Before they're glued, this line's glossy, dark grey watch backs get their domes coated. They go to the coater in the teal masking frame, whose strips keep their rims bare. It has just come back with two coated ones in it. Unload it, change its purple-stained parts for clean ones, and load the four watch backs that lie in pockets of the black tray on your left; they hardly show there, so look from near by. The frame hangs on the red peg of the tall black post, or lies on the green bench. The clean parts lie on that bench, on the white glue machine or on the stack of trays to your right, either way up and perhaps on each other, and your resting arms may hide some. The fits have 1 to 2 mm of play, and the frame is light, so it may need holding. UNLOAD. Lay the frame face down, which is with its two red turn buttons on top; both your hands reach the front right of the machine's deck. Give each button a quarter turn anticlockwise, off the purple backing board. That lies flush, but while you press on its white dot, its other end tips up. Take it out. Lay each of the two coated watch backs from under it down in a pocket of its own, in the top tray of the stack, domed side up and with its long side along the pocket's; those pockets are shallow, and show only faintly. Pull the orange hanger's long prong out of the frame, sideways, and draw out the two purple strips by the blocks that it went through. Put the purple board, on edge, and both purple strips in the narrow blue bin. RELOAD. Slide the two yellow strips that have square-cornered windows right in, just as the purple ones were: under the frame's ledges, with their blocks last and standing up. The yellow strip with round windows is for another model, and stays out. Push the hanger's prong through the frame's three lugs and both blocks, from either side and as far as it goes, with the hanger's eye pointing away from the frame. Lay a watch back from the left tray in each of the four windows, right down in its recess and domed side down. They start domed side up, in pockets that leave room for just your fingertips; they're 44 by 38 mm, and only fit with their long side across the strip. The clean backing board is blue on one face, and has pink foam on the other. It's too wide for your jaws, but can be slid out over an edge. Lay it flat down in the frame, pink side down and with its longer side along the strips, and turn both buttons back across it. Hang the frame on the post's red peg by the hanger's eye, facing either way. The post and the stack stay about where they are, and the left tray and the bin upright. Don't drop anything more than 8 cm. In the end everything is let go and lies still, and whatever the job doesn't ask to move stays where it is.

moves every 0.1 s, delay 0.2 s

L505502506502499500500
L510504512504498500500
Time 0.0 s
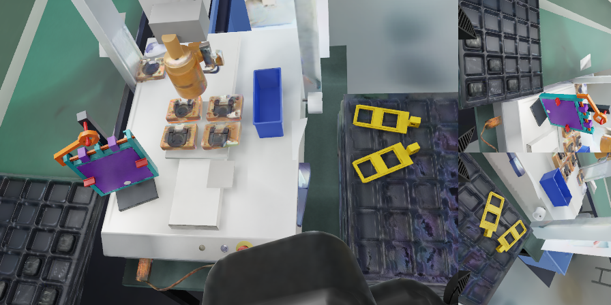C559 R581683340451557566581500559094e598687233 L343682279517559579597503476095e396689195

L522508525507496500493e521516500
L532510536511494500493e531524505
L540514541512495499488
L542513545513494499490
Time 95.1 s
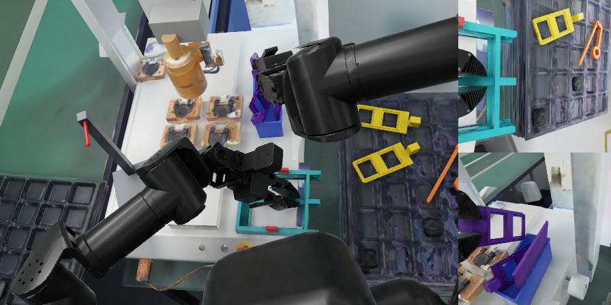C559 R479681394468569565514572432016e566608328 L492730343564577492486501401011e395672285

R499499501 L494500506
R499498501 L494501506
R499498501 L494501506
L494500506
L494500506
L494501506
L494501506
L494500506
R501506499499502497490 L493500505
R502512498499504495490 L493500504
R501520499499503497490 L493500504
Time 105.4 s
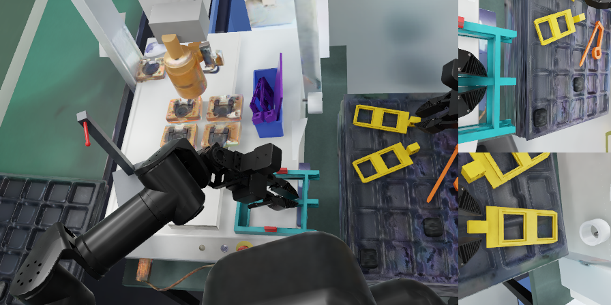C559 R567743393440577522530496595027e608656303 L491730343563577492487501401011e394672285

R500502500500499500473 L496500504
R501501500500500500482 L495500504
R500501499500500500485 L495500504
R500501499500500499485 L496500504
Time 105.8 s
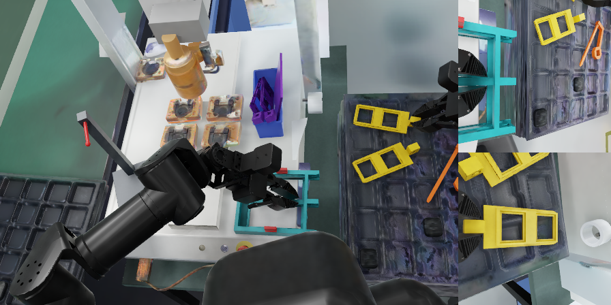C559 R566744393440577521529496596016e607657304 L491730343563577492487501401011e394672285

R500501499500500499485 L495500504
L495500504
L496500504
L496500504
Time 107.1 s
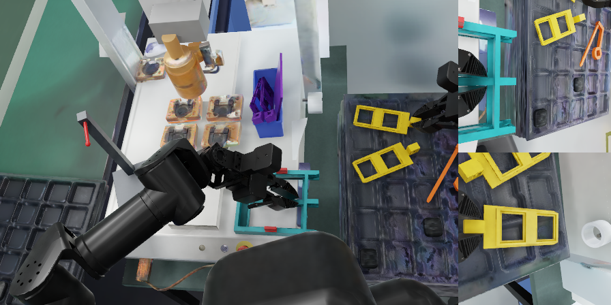C559 R566744392441578521529496596016e608655303 L491730343563577493487501401011e394672285

R483462470501496500490 L499501501
R477471455500495499490 L499501501
R474478447499494498490 L499501501
R474482447498494497490 L499501501
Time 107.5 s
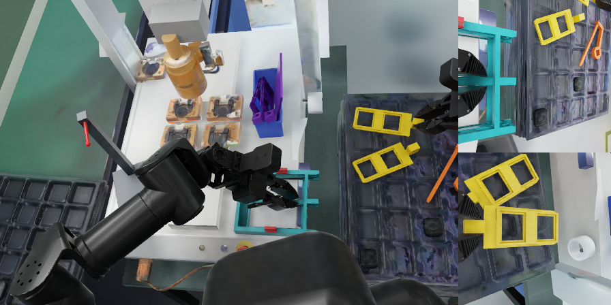C559 R563732382442579518526497596016e615646295 L491730343564577492487501401011e394672285

R473487446498494497490 L499501501
R473491446499494498490 L499501501
R475495449499494498490 L499501501
R476499452498494498490 L499501501
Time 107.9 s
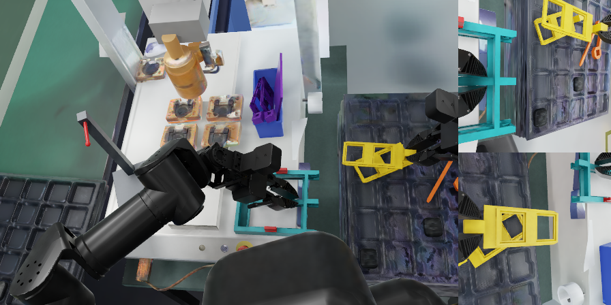C559 R553726360445583512518498598016e620637284 L491730343564577492487501401011e394672285

R478501473499497499490 L499501501
R481502492 L499501501
R489500501 L499501501
R495497502 L499501501
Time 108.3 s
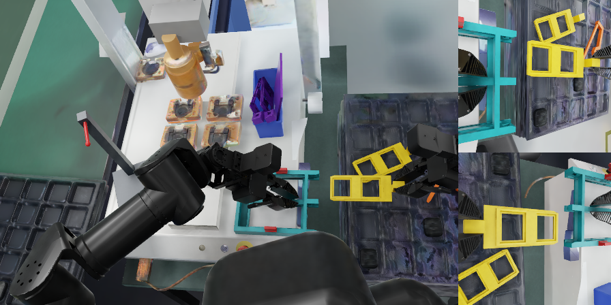C559 R544727344447585507513500599016e621634279 L491730343564577492487501401011e394672285

R499497503 L499501501
R499497503 L499501501
R498497503 L499501501
R498497503 L499501501
R499498502 L499501501
L499501501
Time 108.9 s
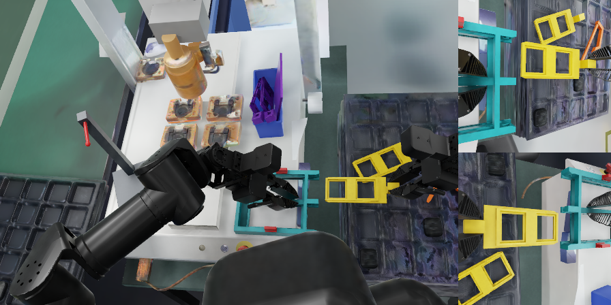C559 R542727344447584507513500599016e621634280 L491730343564577492487501401011e394672285

L499501501
R497500501500499501490 L499501501
R494501501499499502490 L499501501
R492502501 L499501501
R491502501 L499501501
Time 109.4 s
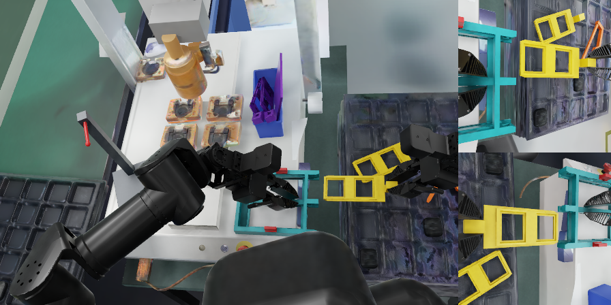C559 R541727345446584507512500599016e621635281 L491730343564577492487501401011e394672285

R492503501 L499501501
R493503500 L499501501
R494505498 L499501501
R495506498 L499501501
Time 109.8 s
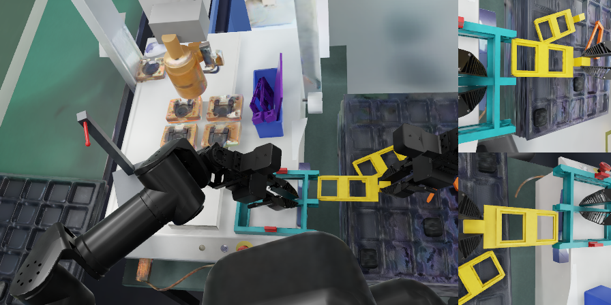C559 R538728346445583506512500599016e620637283 L491730343564577492487501401011e394672285

R492505498 L499501501
R491503498 L499501501
R488501499 L499501501
R486500501 L499501501
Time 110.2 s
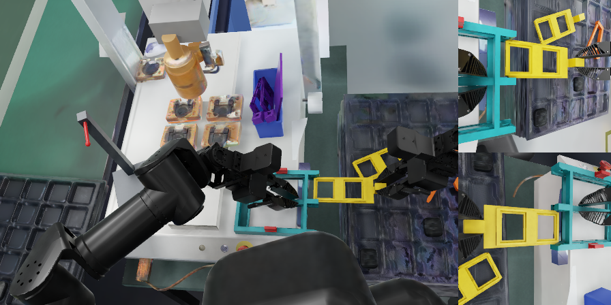C559 R536729345445584506512500599016e620638285 L491730343564577492487501401011e394672285

R488499501 L499501501
R489499501 L499501501
R493500500 L499501501
R497500499 L499501501
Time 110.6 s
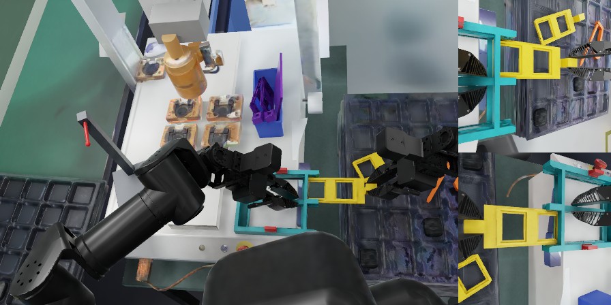C559 R531730346445584506512501599016e619640288 L491730343564577492487501401011e394672285

L499501501
L499501501
L499501501
L499501501
L499501501
L499501501
R494500500 L499501501
R489500501 L499501501
R484500501501500499490 L499501501
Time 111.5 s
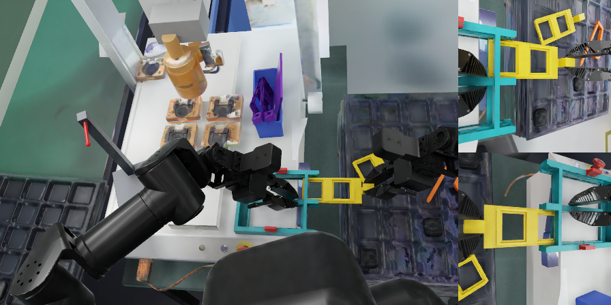C559 R530730346445584506512500599016e618641289 L491730343564577492487501401011e394672285

R482500502 L499501501
R478500502 L499501501
R476500503 L499501501
R475500503 L499501501
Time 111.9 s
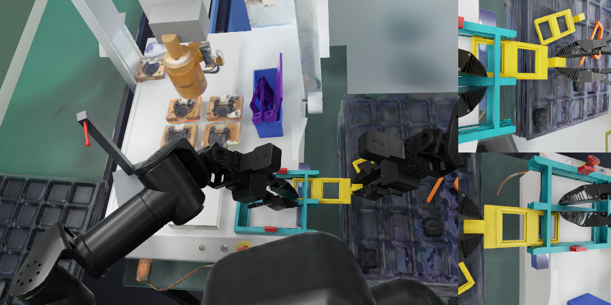C559 R523730346446584507512499599016e616644294 L491730343564577492487501401011e394672285

R475500503 L499501501
R474501503500500501490 L499501501
R473501503 L499501501
R475501503 L499501501
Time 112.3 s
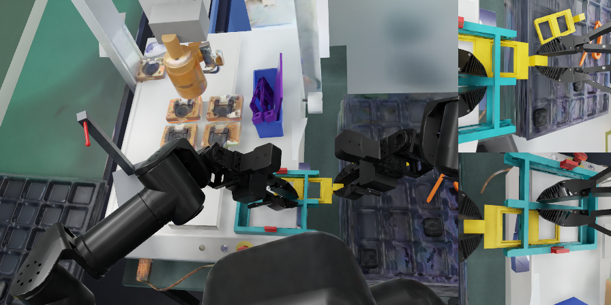C559 R513730348446584508512499599016e611649301 L491730343564577492487501401011e394672285

R477500503 L499501501
R483500502500500501490 L499501501
R488500502 L499501501
R494500501 L499501501
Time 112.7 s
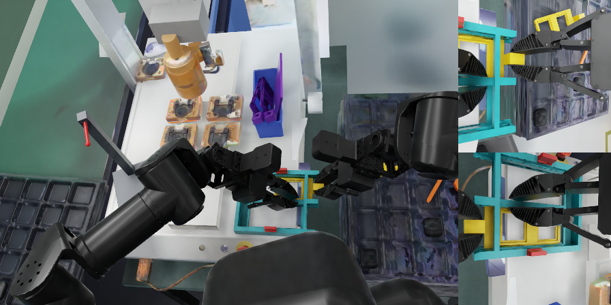C559 R504731349446584508512499599016e606654307 L491730343564577492487501401011e394672285

L499501501
R498500500500500501514 L499501501
R498500500500500501512 L499501501
R499500501500500500510 L499501501
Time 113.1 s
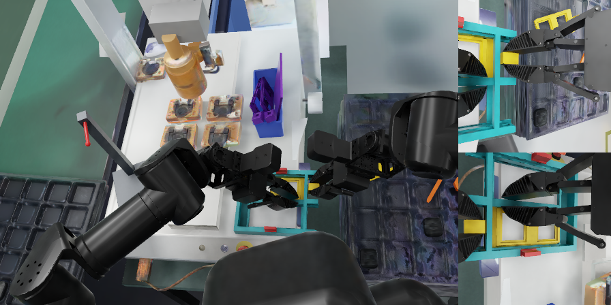C559 R502731349445583508512499599016e605655308 L491730343564577492487501401011e394672285

L499501501
L499501501
L499501501
L499501501
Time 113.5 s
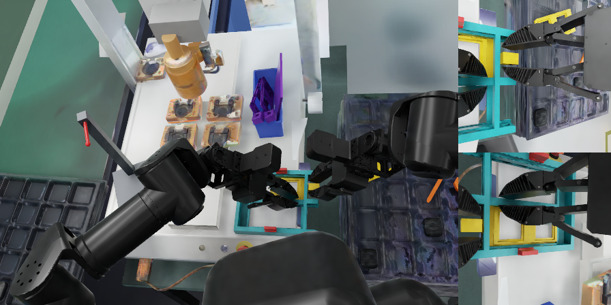C559 R501730350445583508512498599026e605654308 L491730343564577492487501401011e394672285

L499501501
L499501501
L499501501
L499501501
L499501501
L499501501
L499501501
L499501501
R505493499 L499501501
R510486498 L499501501
R528482507501496500500 L499501501
R543481518502493500500 L499501501
R556493528503492499500 L499501501
R559502531504490499500 L499501501
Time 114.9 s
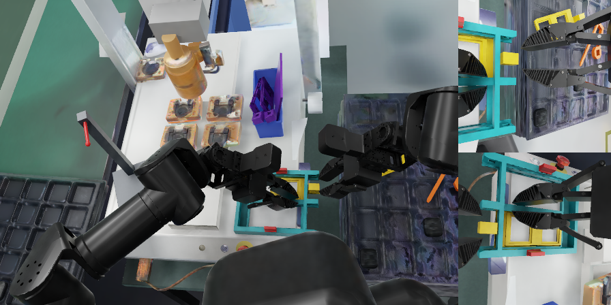C559 R509726349445583504507500600027e609650304 L491730343564577492487501401011e394672285

R562510532503490498500 L499501501
R562513532502489498500 L499501501
R562517532502490498500 L499501501
R561520533503490498500 L499501501
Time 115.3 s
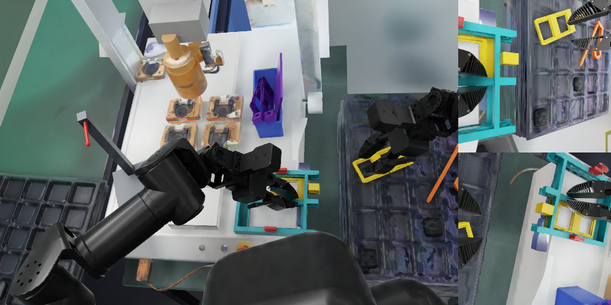C559 R533726361446584497489496599027e614646298 L491730343564577492487501401011e394672285

R557522530503490498500 L499501501
R555522529502491498500 L499501501
R540516521501494499500 L499501501
R527511515502498499500 L499501501
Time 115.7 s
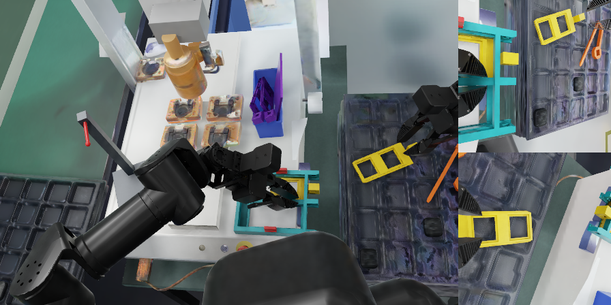C559 R556734372448585490472494596027e611651301 L491730343564577492487501401011e394672285

R513505508 L499501501
R505501503 L499501501
L499501501
L499501501
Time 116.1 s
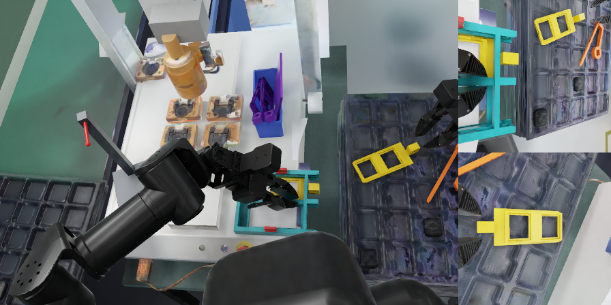C559 R566738377450586489468493595027e606655306 L491730343564577492487501401011e394672285

L499501501
L499501501
L499501501
L499501501
R498504500 L499501501
R495510499500500499500 L499501501
R492516498 L499501501
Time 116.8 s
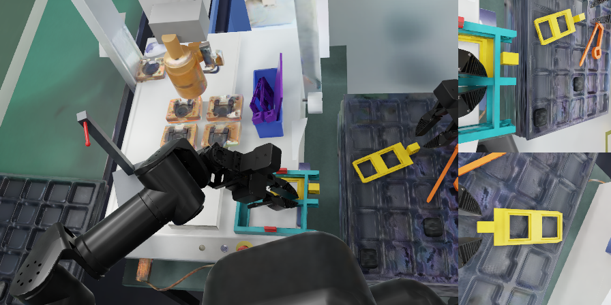C559 R566738377450586489468493594027e606655306 L491730343564577492487501401011e394672285

R490519497 L499501501
R493515497 L499501501
R497508498 L499501501
R499503500500500499473 L499501501
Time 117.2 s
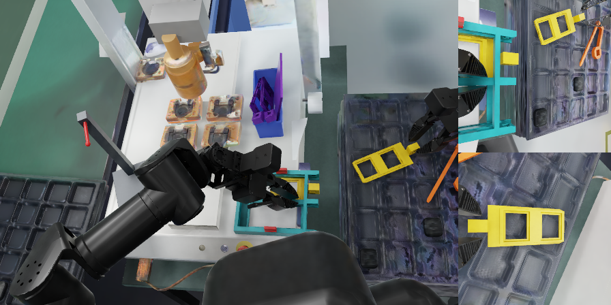C559 R563744376450586489468493594027e604657307 L491730343564577492487501401011e394672285

R500502500500500499473 L499501501
R499501500500500500482 L499501501
R499501500499500500485 L499501501
R499501500499500500485 L499501501
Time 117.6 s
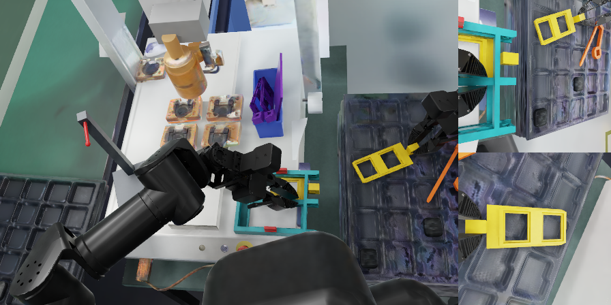C559 R562745376451587489468493594016e604658307 L491730343564577492487501401011e394672285

R499500500500500500485 L499501501
L499501501
L499501501
L499501501
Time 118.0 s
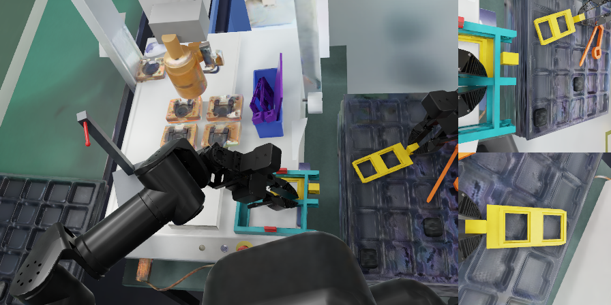C559 R562745376451587489468494594016e604658308 L491730343564577492487501401011e394672285

L499501501
L499501501
L499501501
L499501501
L499501501
R500493500 L499501501
R500486500 L499501501
R498474491500502500490 L499501501
R494465481500505500490 L499501501
R486472464499509499490 L499501501
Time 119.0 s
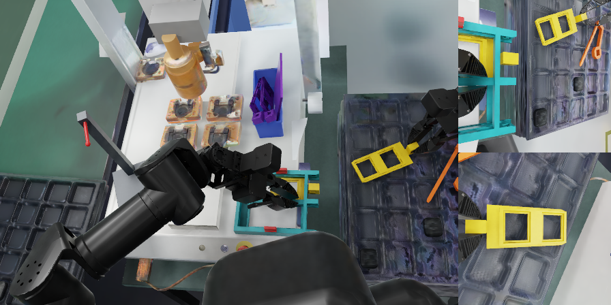C559 R562742375451587489468495595016e606655305 L491730343564577492487501401011e394672285

R479482450498512498490 L499501501
R477488440498512498490 L499501501
R478489439498512499490 L499501501
R478489440497513499490 L499501501
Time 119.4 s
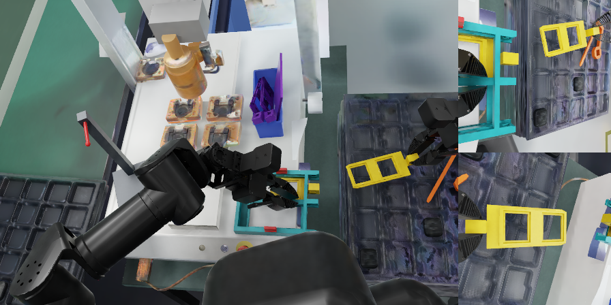C559 R556733360452588496485496599016e617643291 L491730343564577492487501401011e394672285

R478489441497513498490 L499501501
R478489445497511498490 L499501501
R479490450498510498490 L499501501
R481495473499506499490 L499501501
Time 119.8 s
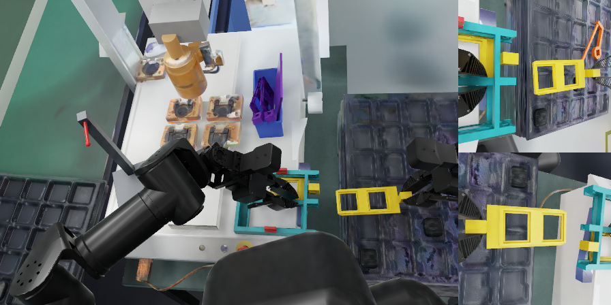C559 R548729336454589503506500600016e622633277 L491730343564577492487501401011e394672285

R482500492 L499501501
R491501502 L499501501
R497499502 L499501501
R501499502 L499501501
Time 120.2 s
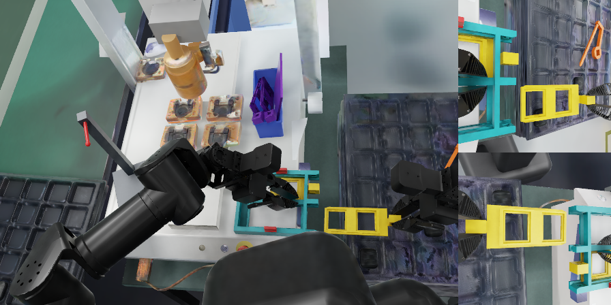C559 R540728326456590504513502599016e622631275 L491730343564577492487501401011e394672285

R501499502 L499501501
R501499502 L499501501
R501499502 L499501501
R500499502 L499501501
L499501501
L499501501
L499501501
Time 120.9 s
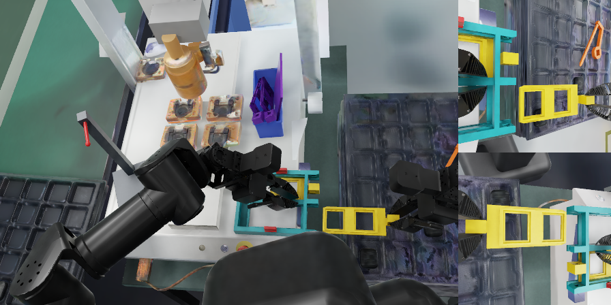C559 R540727327456590504513502599016e622631275 L491730343564577492487501401011e394672285

L499501501
R497500501501500500490 L499501501
R495500503502499500490 L499501501
R491499501 L499501501
R490500501 L499501501
R491502500 L499501501
